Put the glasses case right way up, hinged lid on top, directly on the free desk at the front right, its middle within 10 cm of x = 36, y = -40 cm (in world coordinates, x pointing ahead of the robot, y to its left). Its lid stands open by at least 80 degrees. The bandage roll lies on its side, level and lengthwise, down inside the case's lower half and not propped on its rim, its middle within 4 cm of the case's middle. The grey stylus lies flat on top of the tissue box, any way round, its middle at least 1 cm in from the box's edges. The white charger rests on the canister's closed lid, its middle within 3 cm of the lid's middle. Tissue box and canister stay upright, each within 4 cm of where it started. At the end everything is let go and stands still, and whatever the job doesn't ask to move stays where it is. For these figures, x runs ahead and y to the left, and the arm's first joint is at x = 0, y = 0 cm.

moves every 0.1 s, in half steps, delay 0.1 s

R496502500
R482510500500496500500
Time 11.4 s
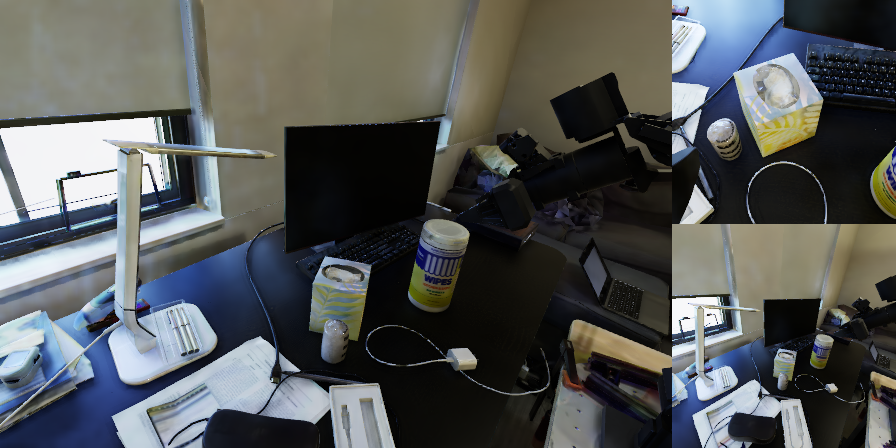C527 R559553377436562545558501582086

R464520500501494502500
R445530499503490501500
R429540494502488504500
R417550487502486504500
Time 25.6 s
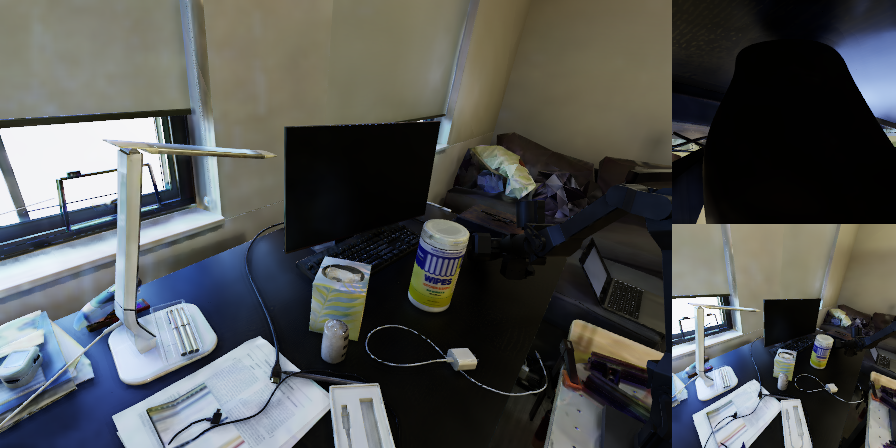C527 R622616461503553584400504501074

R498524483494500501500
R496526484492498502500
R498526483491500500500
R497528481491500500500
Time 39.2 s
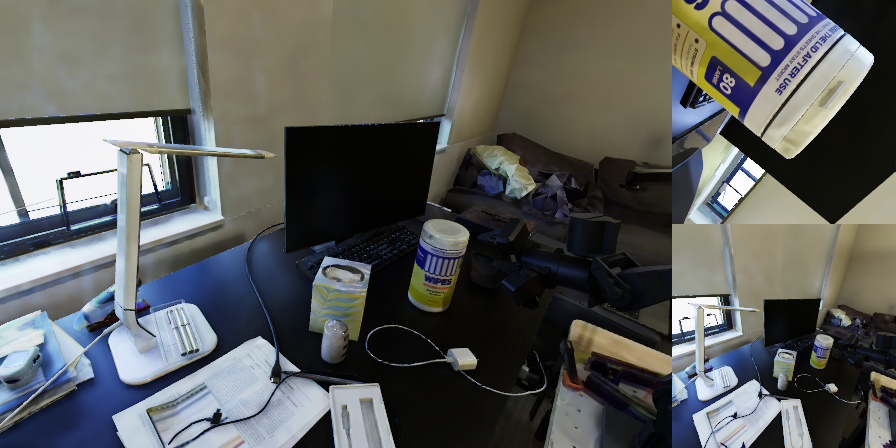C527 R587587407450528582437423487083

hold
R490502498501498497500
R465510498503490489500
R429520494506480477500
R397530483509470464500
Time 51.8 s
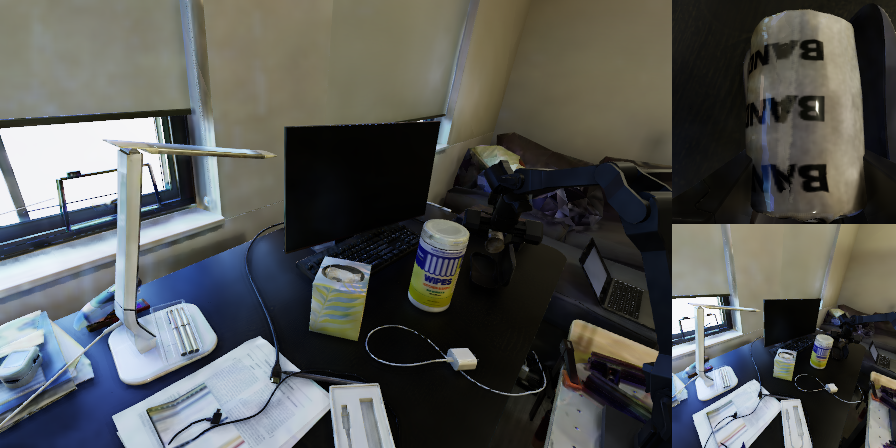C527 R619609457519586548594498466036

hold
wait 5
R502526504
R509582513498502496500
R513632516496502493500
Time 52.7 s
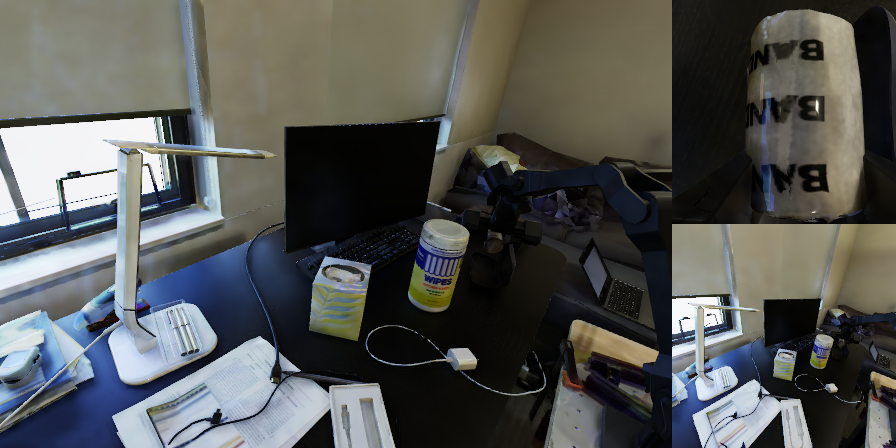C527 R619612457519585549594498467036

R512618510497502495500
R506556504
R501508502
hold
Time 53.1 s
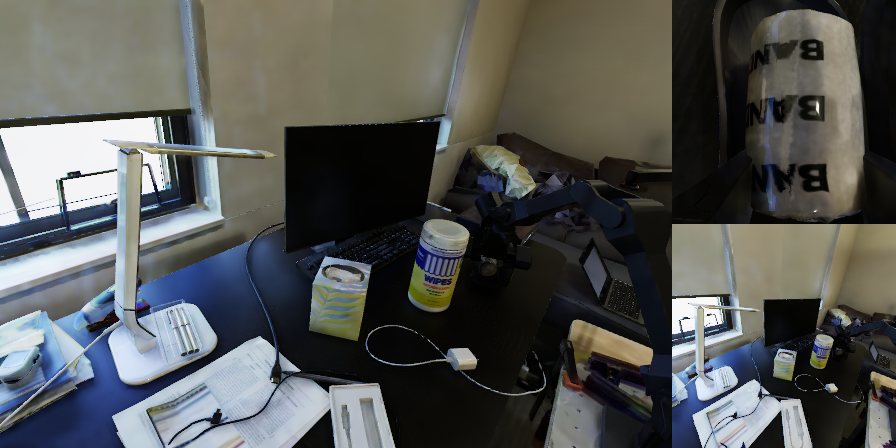C527 R621629459522586547594494466036

hold
hold
R499502498497500499521
R499502498497500499521
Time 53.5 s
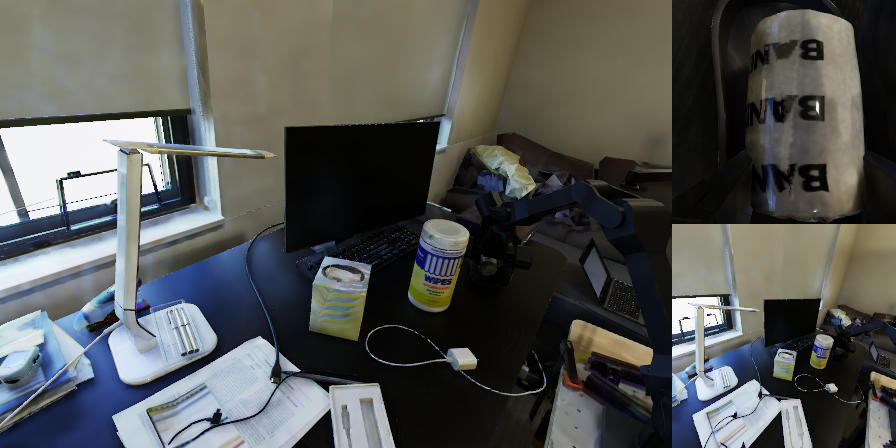C527 R621629459522586547594494466040

R500500500500500500513
hold
hold
hold
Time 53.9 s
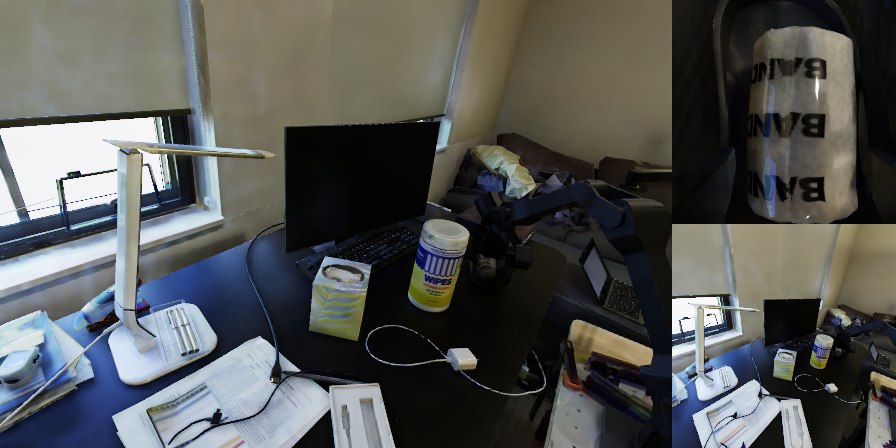C527 R621629458522586547594494466055

hold
R499484498
R496444493503500501500
R497392481507498501500
R494346467513496503500
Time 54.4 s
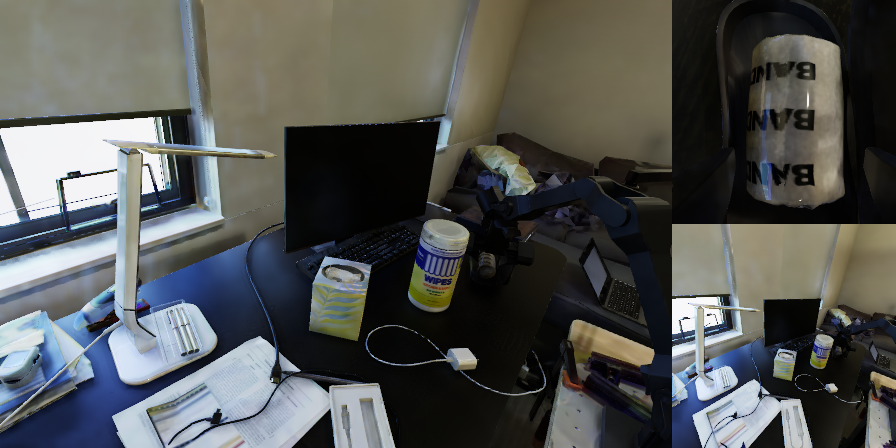C527 R620623457522585547594495466055

R498326447513496503500
R501324428511498503500
R505334414510498502500
R507358413510496502500
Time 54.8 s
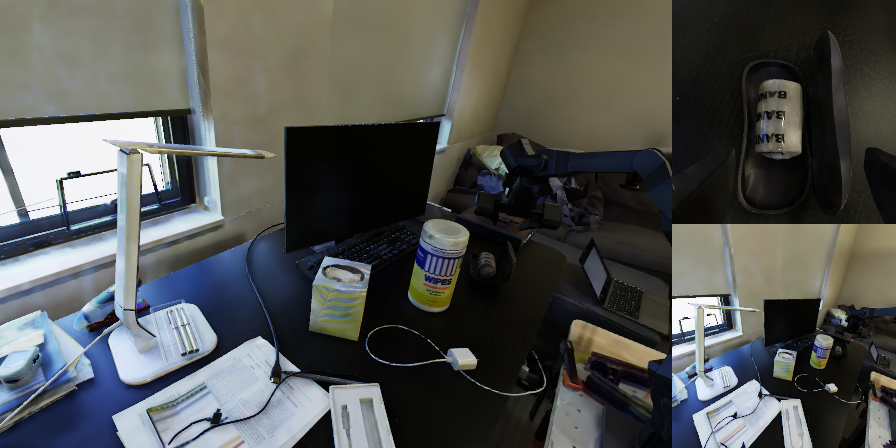C527 R620588447519582554595499468055

R508394424508496503500
R507438449
R502476479
R500496496
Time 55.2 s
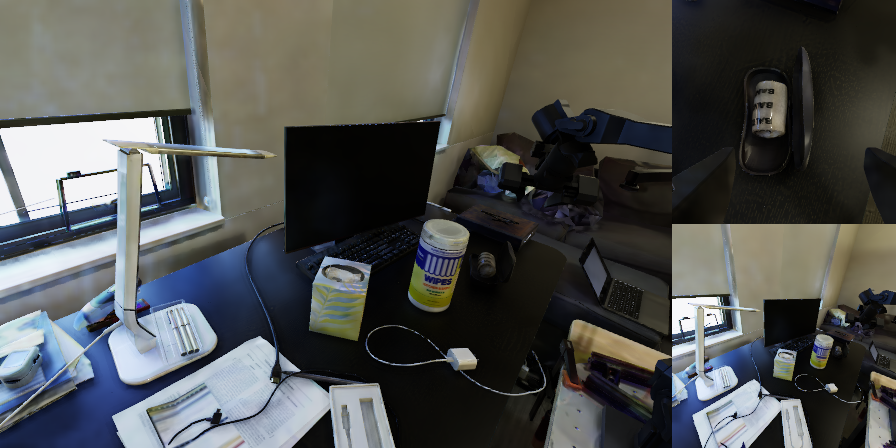C527 R621569435518579559595502469055

hold
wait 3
R487500500500496500500
R454504499500486500500
R411510497500472500500
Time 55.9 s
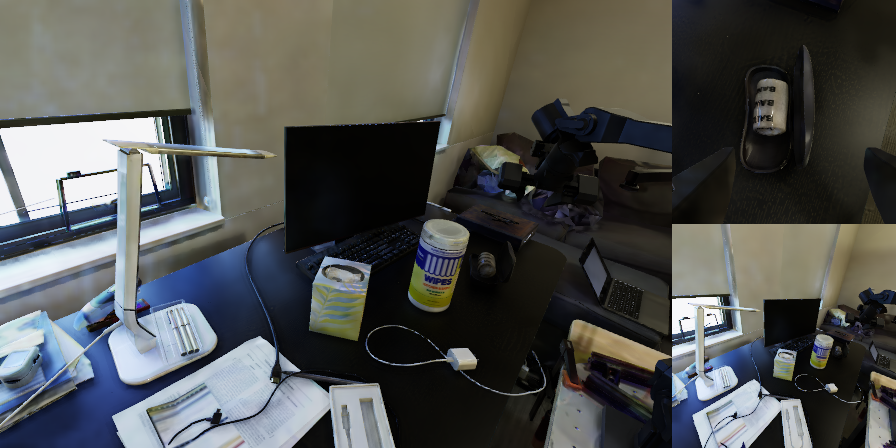C527 R619569434516579559596502471055

R367518487497458499500
R331522472495448498500
R304522452495438498500
R290522428496432500500
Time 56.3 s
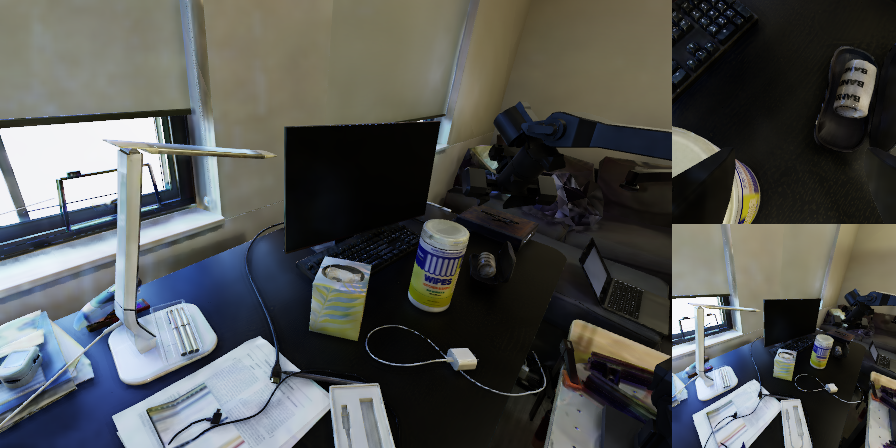C527 R591573431498580559600501501055

R284524399496426500500
R288528373497424499500
R302528350497426499500
R324526336497428499500
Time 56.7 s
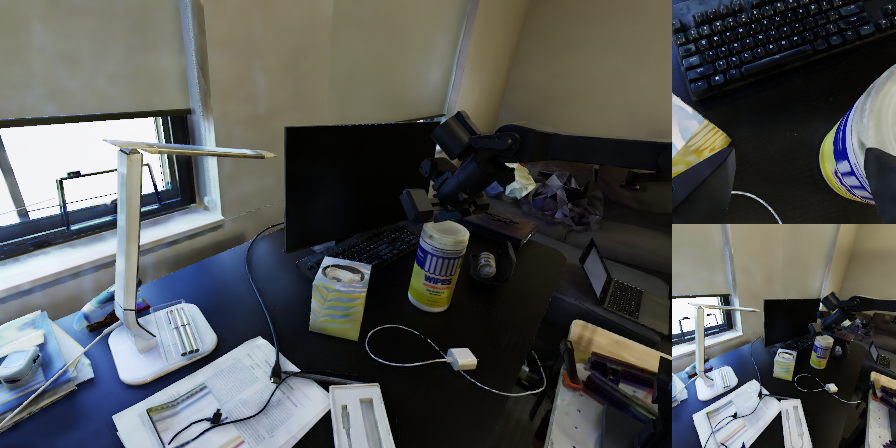C527 R549578409470582549586502550055

R351524333496434497500
R382522340499442498500
R409516358499452498500
R440514392499464498500
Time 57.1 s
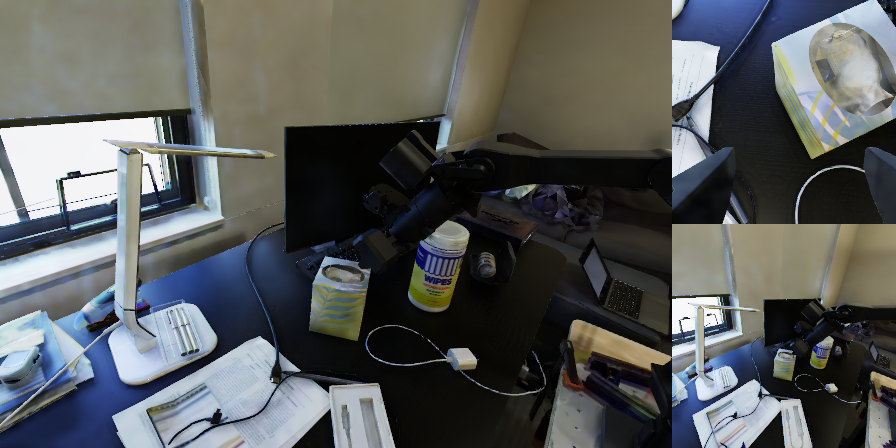C527 R520583377453583530557502582055

R467506436500478500500
R488504477500492500500
R498502496
hold
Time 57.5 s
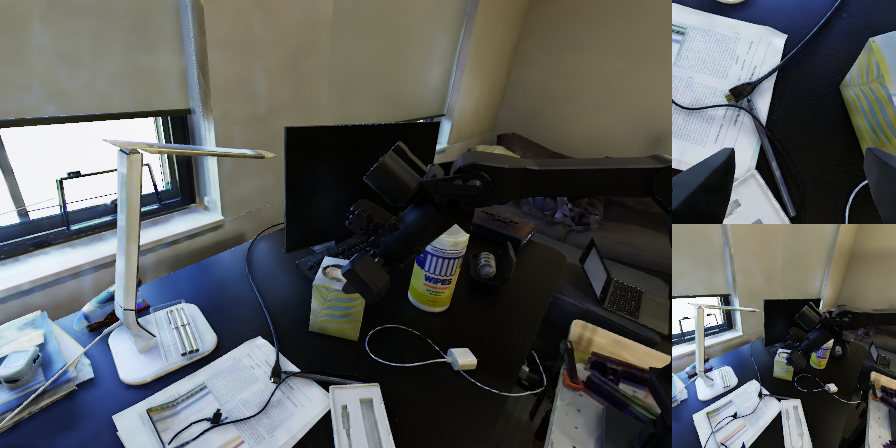C527 R514584365450583523545502589055

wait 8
R491524500496496497500
R469582496491490491500
R452648493486484485500
R451690487483482480500
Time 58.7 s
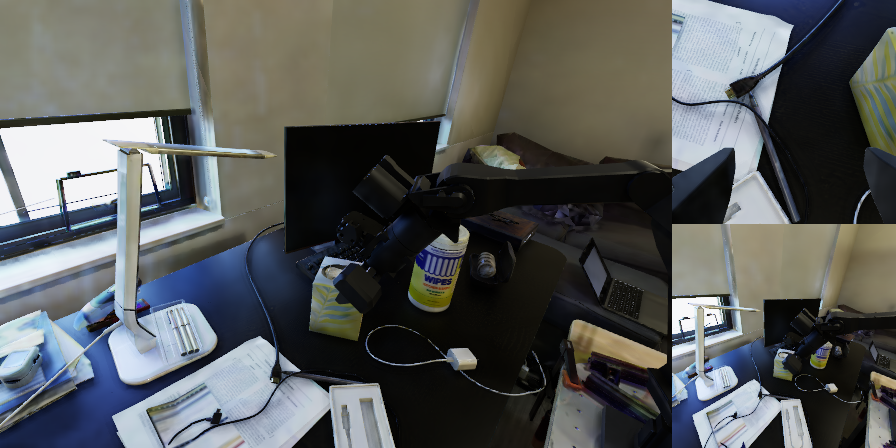C527 R511594365452586518542504591055

R465684484484482481500
R482628487487488489500
R493552495494494496500
R497508499
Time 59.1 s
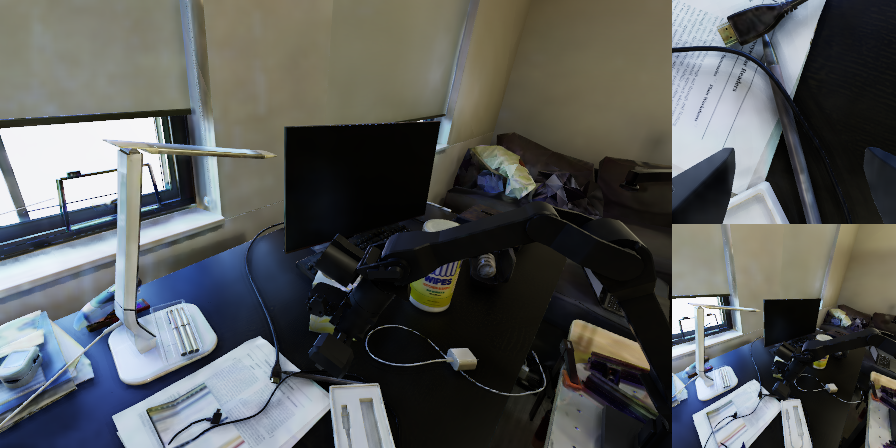C527 R506625362461592505534509594055

hold
hold
hold
R495510498504490498495
R493520499507482496495
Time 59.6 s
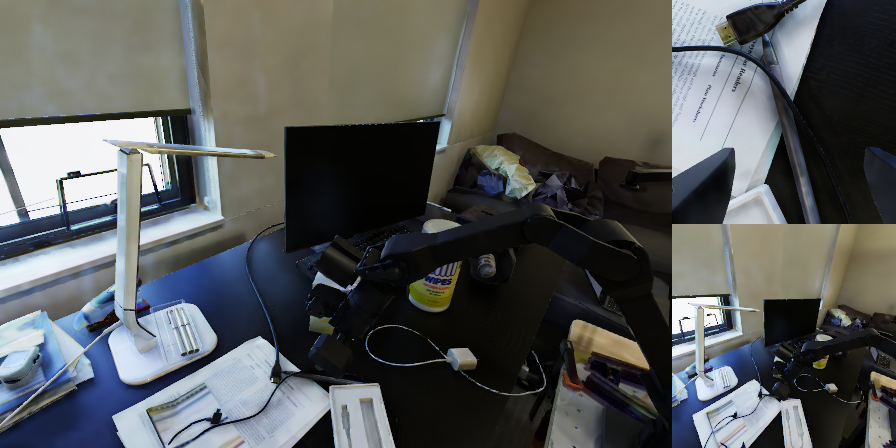C527 R505625362461592504533510594055

R493514499506486499492
R493514499504488500492
R491514500506486499492
R493516499506486499492
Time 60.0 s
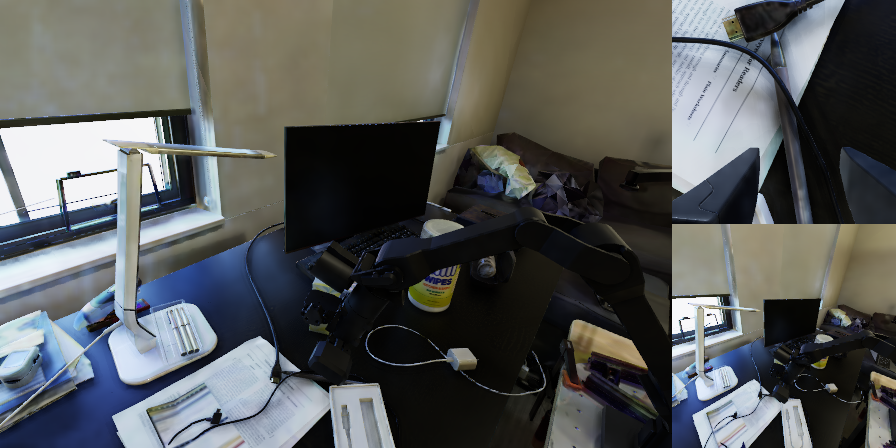C527 R504628362461592504523506597037

R492514497506486499492
R493514499504488498492
R493514499504488498494
R496512500504490498492
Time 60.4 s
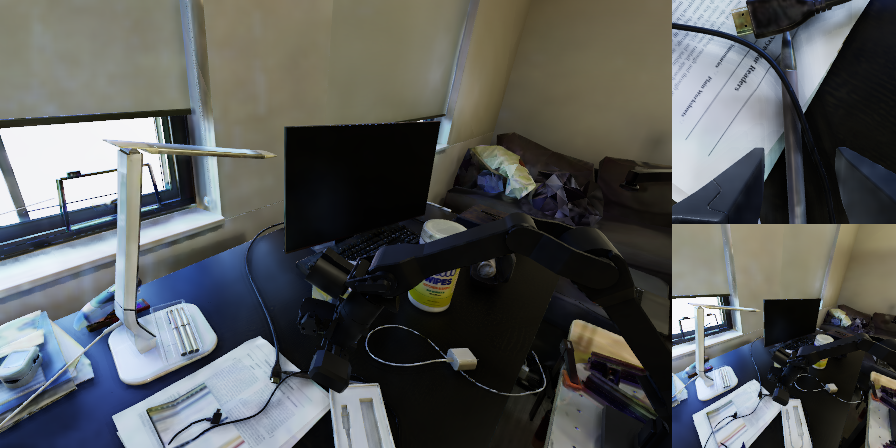C527 R502631362462592503514502599021

R496512497502494499505
R499512498
R499510498
R500510500500498500505
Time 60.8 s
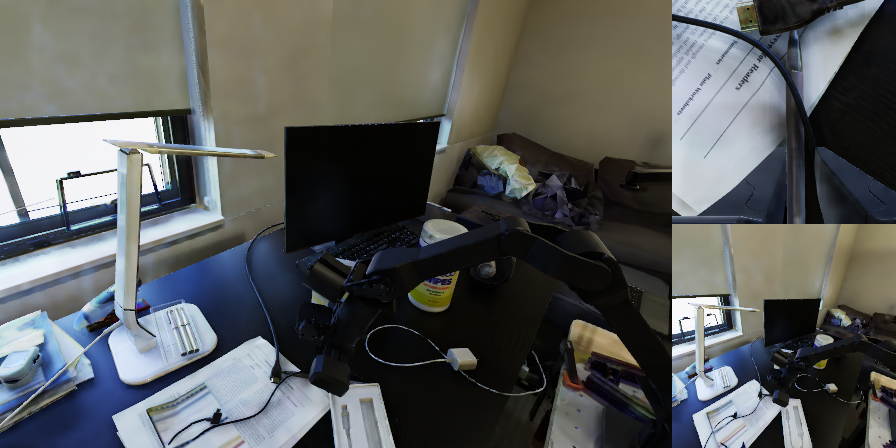C527 R502633362462592503510501599015

R500512500
R502510499
R500508500
R500510500
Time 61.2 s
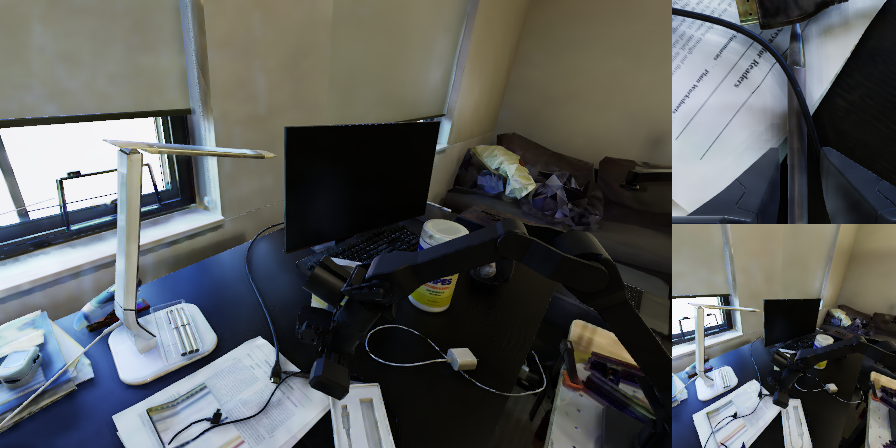C527 R502635362462592503510501600017

R500510500
R500512500
R500512500
R502514499
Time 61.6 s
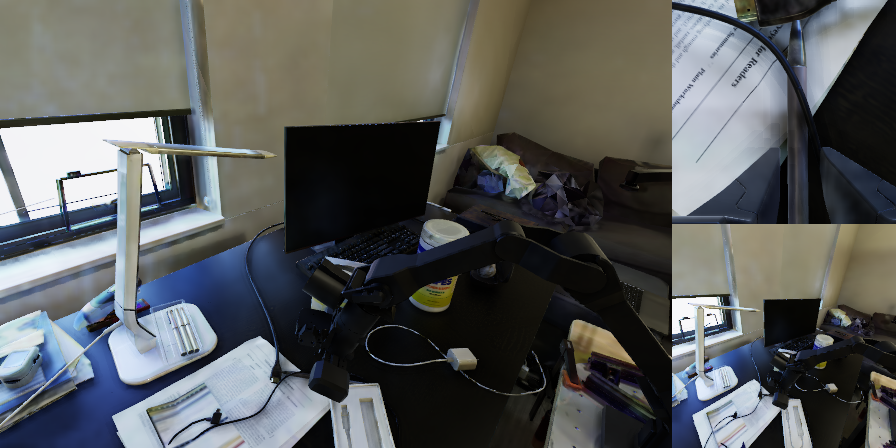C527 R502636362461592503510501600017

R501508497500500500495
R500504500500500500495
R502504499500500500494
R502502499500500500495
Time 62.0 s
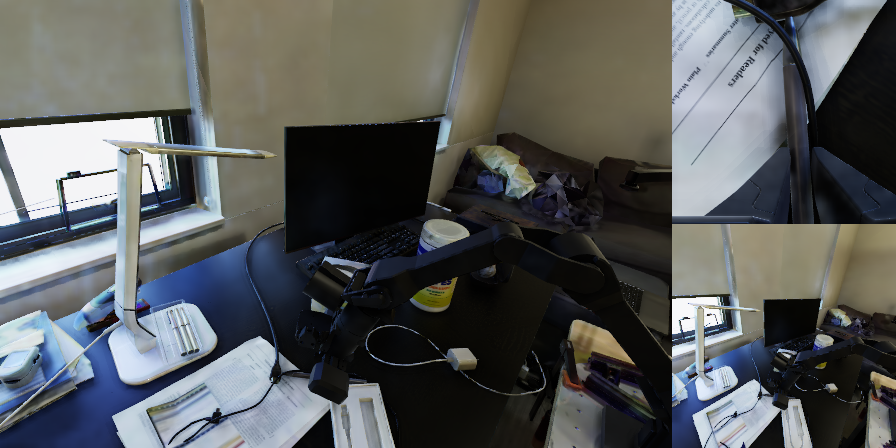C527 R502637362461592503510501600010

R502502499500500500495
R500502500500500500495
R501502502502500499495
R499500498500500500495
R500502500500500500506
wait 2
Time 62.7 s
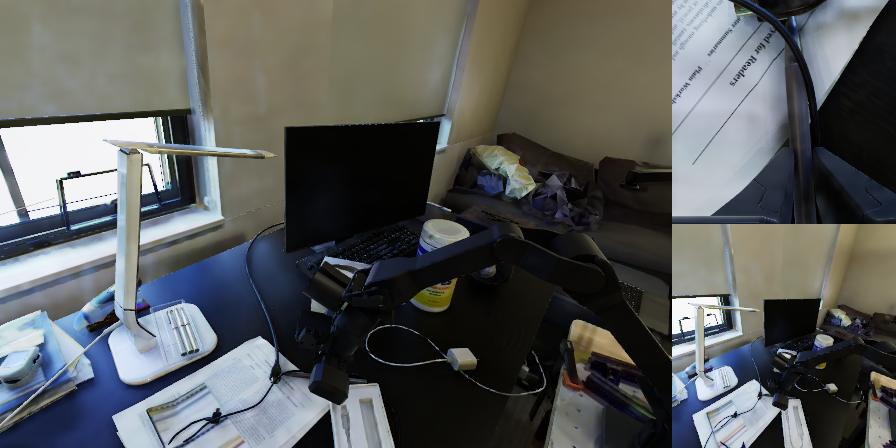C527 R502637362461592503510501600007

hold
R518492500499500494500
R555470497498500479500
R585452495497502468500
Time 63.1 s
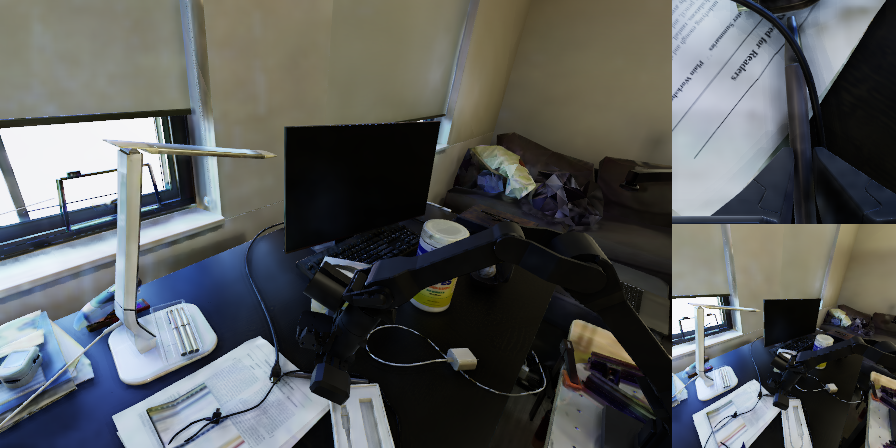C527 R504636361464593502509501600007

R574452496498502474500
R533476499499500489500
R509494500
hold
